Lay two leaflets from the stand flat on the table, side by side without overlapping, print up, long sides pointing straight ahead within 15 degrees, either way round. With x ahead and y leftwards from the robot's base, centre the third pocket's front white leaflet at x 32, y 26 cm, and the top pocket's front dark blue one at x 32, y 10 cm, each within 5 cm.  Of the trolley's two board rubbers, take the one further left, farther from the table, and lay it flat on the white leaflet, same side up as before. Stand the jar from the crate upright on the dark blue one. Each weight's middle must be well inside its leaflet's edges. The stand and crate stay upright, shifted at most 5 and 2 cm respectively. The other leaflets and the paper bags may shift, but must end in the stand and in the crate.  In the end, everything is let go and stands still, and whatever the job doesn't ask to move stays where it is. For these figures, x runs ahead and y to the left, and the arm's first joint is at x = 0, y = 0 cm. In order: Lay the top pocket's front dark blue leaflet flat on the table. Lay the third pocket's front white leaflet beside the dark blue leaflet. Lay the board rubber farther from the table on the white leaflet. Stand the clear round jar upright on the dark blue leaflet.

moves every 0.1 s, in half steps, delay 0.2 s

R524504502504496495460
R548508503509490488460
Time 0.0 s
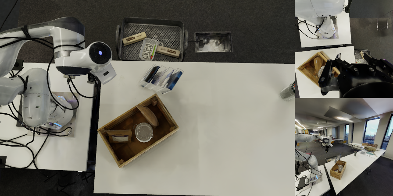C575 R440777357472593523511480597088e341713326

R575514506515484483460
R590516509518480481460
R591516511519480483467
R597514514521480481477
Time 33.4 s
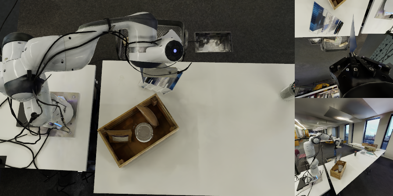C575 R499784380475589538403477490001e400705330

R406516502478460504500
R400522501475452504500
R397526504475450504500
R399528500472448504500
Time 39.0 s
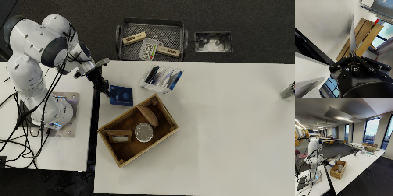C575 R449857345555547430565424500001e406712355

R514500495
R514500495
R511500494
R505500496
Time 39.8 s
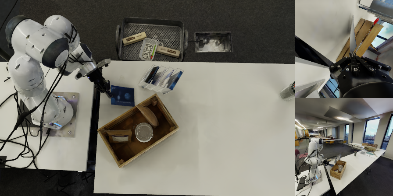C575 R451857345555547431563422498001e407713355

hold
hold
hold
hold
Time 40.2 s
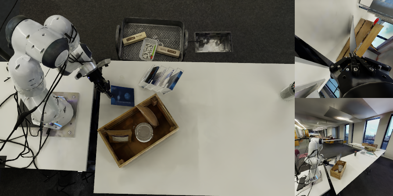C575 R451858345555547431563422498001e407713355

hold
hold
hold
hold
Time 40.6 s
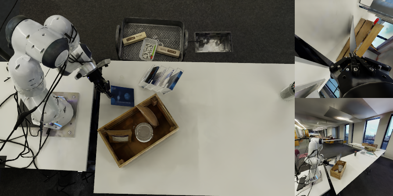C575 R451858344555547431563423498001e407713355

hold
hold
hold
hold
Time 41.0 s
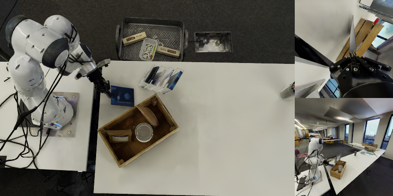C575 R451858345555547431563423498001e407713355

hold
hold
hold
hold
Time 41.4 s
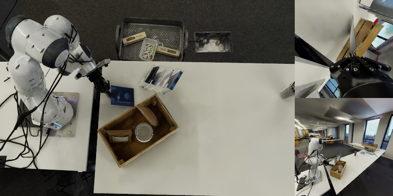C575 R451858345555547431563423498001e407713355

hold
hold
hold
hold
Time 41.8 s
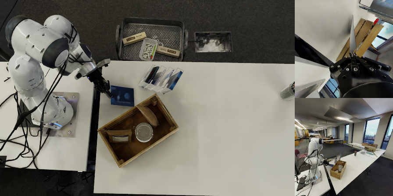C575 R451858345555547431563423498001e407713355

hold
hold
hold
hold
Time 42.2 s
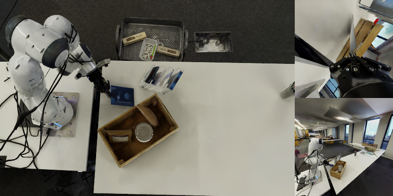C575 R451858345556547431563423498001e407713355

hold
hold
hold
hold
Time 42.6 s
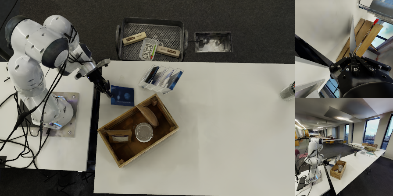C575 R451857345556547431563422498001e407712355

hold
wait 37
R502498499500500500515
R502498499500500500515
R496512498508500501513
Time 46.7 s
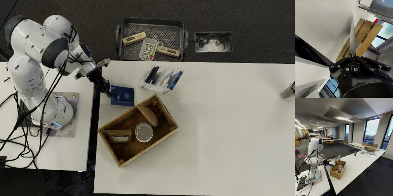C575 R451857345556547431563422498002e407712355

R489524499517500502500
R482542499528500506500
R479554499535498509500
R478558497534498512500
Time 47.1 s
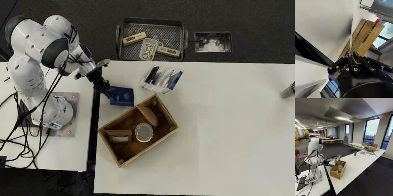C575 R449859345555550433564423495016e407712354

R476558495532498516500
R475556497527498519500
R473554498521496521500
R468528504518500514500
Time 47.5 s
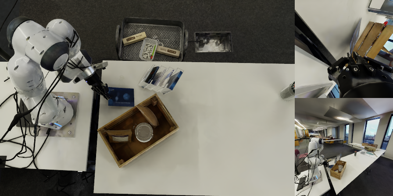C575 R446868345552563442569429485016e408712353

R463506511513504507500
R475480517516516495500
R486458518520528487500
R497440520525536480500
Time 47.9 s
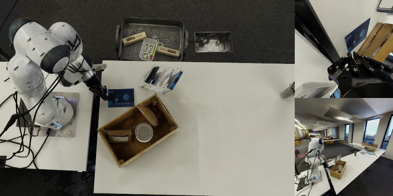C575 R441872346547571447574436479016e408711350

R502430519527540476500
R505424516529542475500
R504422515529542472500
R505422514529542472500
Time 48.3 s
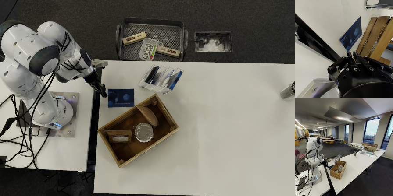C575 R442865349543572445564433462016e400708346

R505424514529542472500
R508424514529544472500
R511426514528544474500
R517424512526544472500
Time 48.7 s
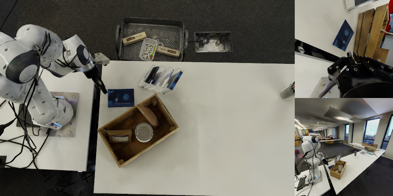C575 R443855352540574446545433441016e386704338

R522424509524546472500
R526422508524546472500
R530422510522548473500
R534422512522548473500
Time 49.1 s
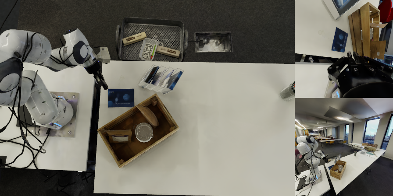C575 R446845355537577448522438425016e374703330

R534422512522548476500
R534422512522548476500
R534424512522550476500
R536424510522550476500
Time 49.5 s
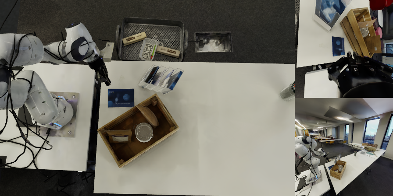C575 R451834357535579449497447415016e367704325

R536424510522552476500
R537424509522552476500
R537426509523552477500
R537428509521552479500
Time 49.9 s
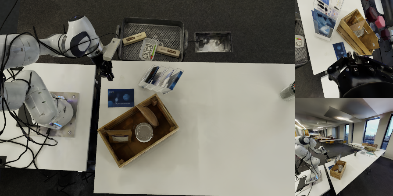C575 R456824360534581452472459413016e362705322

R537430509521552479500
R539436508521552479500
R542440508521552479500
R545448506523552480500
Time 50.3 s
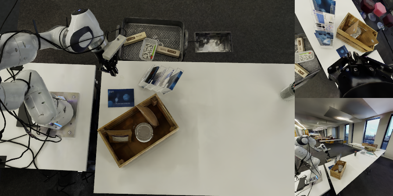C575 R462814363533583454449475418016e360706321

R546456505523552480500
R551464504524554482500
R555472506524554482500
R560484506524552482500
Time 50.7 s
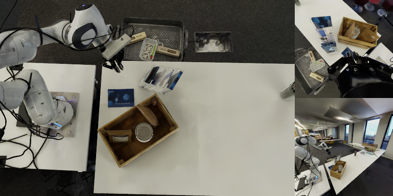C575 R468806364533584458430492429016e360706322

R566494510525552483500
R573506512525552483500
R578512513528552484500
R583520512528552484500
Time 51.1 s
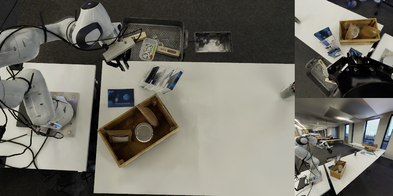C575 R475801364532586460415508448016e361705325

R584524511528552484500
R584526511528550484500
R587526511528550484500
R589526510528550484500
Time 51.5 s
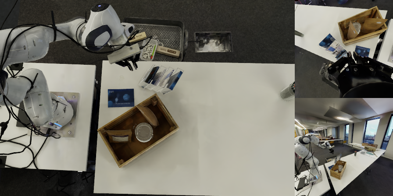C575 R485802365532588464407522471016e368704328

R589526510527550482500
R590528509527550482500
R590528506525550483500
R592528505524550482500
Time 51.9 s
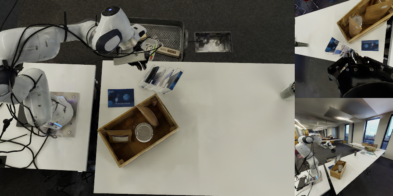C575 R495803366533589470406533497016e376703331

R594526504524550482500
R594528504523548480500
R594528504523548480500
R589544497518540484500
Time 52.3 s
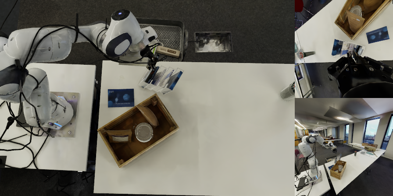C575 R506805366534590474412540524016e385703333

R581556493514532489500
R567558492510522493500
R554558491506514495500
R544554491503510498500
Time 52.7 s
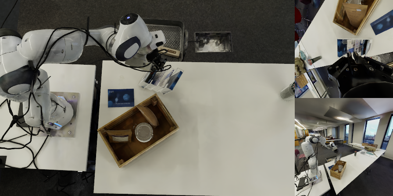C575 R516809366537590476421544543016e393704334

R537548492500506497500
R532542493
R528536494
R527532492
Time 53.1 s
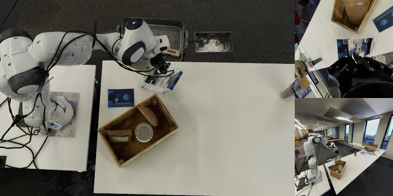C575 R520815365537590477423544547016e399705334

R527532492
R527532492
R527534492
R524530495
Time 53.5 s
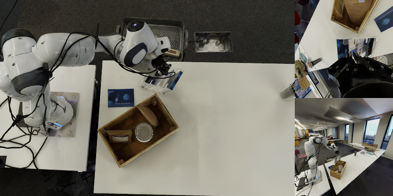C575 R521817364537590476423544547016e402706334

R521526494
R519520495
R518518497
R518516497
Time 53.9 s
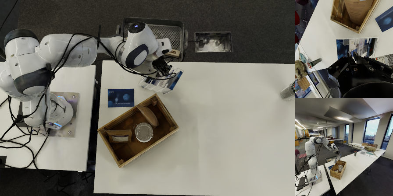C575 R522819364537590476423544547016e403706334

R518518497
R516516498
R512514499
R507508502
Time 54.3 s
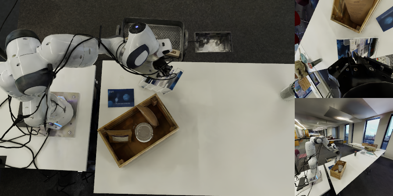C575 R523820363537590476424545547016e405707334

hold
R498496504
R496494501
R496496498
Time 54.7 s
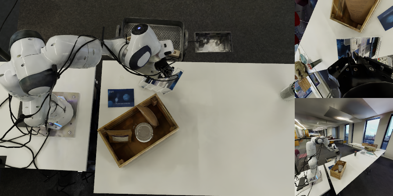C575 R525822363537590476424544548016e407707334

R495496496
R495496496
R495496496
R495496496
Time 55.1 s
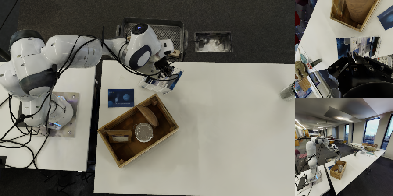C575 R525822364537590476424544548016e407707334

R495496496
R495496496
R495498496
R495498496
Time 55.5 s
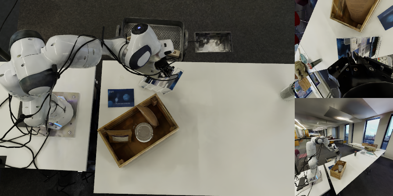C575 R525822364537590476424544548016e407707334

R493500498
R493500498
R496500498
R496500498
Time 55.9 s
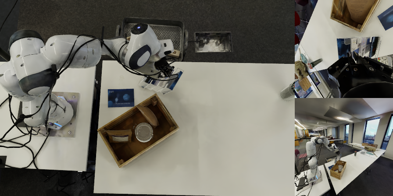C575 R525821364538589476424545548016e407707334

hold
hold
hold
hold
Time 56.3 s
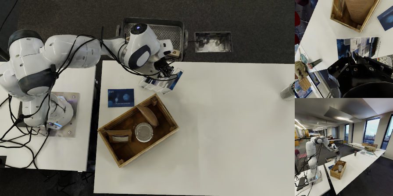C575 R524821363538589476424545548016e406707334

hold
hold
hold
hold
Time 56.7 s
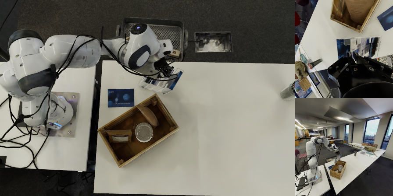C575 R524821363537589476424545548016e406707334

hold
hold
hold
hold
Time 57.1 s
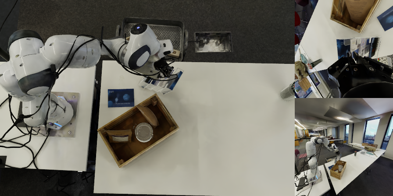C575 R524821363537589476424545548016e406707334

hold
hold
hold
hold
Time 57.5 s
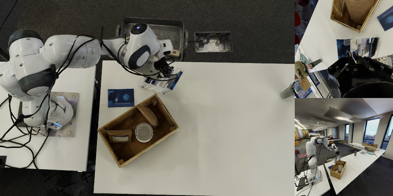C575 R524821363537589476424545548016e406707334

hold
hold
hold
hold
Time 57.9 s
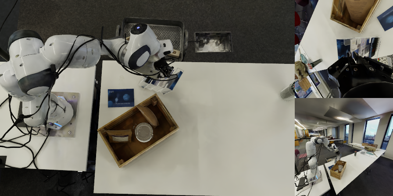C575 R524821363537589476424545548016e406707334

hold
hold
hold
hold
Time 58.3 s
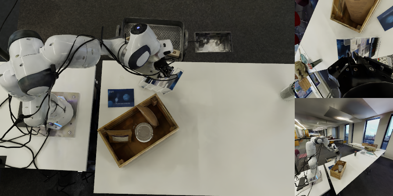C575 R524821363537589476424545548016e406707334

hold
hold
hold
hold
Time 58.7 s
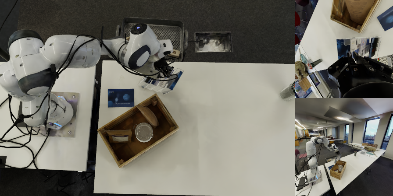C575 R524821363537589476424545548016e406707334

hold
hold
hold
hold
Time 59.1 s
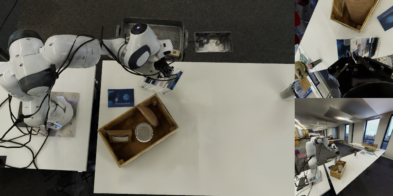C575 R524821363537590476424545548016e406707334

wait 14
R505508496500496500500
R508514491500492500500
R511520489501492502500
R515526486503492500500
R516532488503494500500
R518536491503494498500
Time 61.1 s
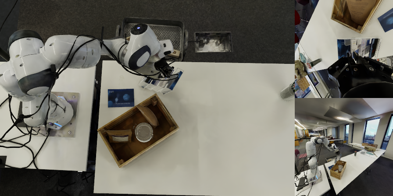C575 R524821362537590475423544545016e407707334

R519536495503496498500
R521534494505496496500
R522526496504496495500
R524524495502496493500
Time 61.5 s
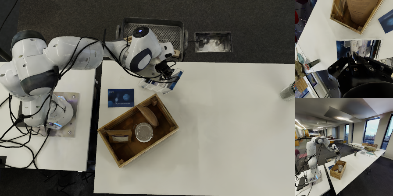C575 R524825361536590476422543545016e409708334

R525524493501496494500
R524524495501496494500
R522522499502498493500
R520518500502498493500
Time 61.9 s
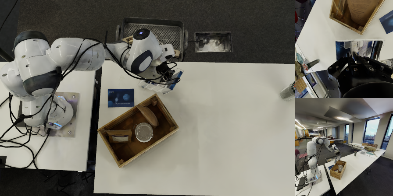C575 R525827361536590476421543544016e410708334

R518516501504500495500
R518512501504500495500
R517512499502500493500
R517512499502500493500
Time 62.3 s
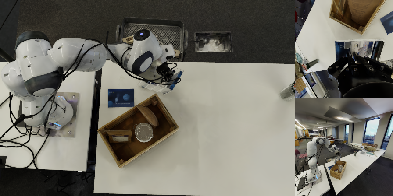C575 R525828360536590476421543543016e411709334

R517512499502500493500
R514512499504500495500
R512510499
R506508498
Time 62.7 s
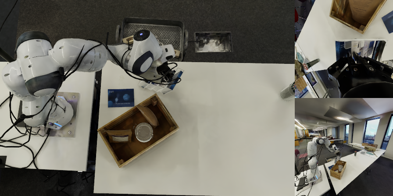C575 R526828361537590477421544543016e412709334

R503506498
R499504498
hold
hold
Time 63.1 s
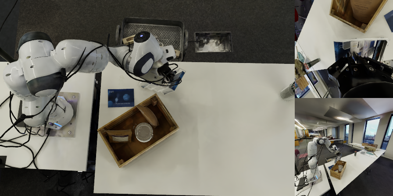C575 R528829360538590478422544544016e413710333

hold
hold
hold
hold
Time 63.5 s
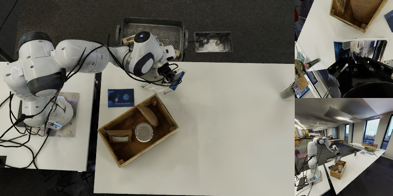C575 R528829360538590478422544544016e413710333

hold
hold
hold
hold
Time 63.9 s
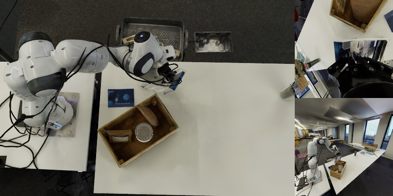C575 R528829360538590478422544544016e413710333

R499500498
R500498497
R503496498
R505492496
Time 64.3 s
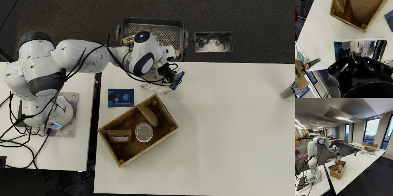C575 R528829360538590478422544544016e413710333

R505490496
R506488495
R508486494
R511484494
